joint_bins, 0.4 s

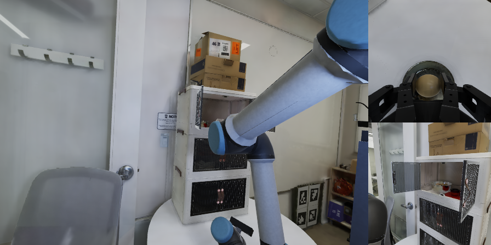R joints -183 30 75 -217 -130 58, 421 -42 49, 25 -65 -71, -93 -36 1, 38. Camera -68 461 628, 94 -35 -3, -35 -94 6

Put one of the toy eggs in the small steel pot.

127 130 124 129 128 127 0
